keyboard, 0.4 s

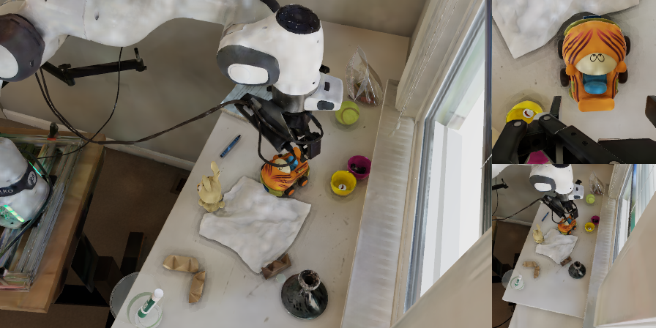R 104 713 578, 6 100 6, -58 -1 81, 84. Camera 822, 0 80 60, 100 0 0

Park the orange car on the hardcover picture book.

> a4 f2 w1 q1 j1 z4
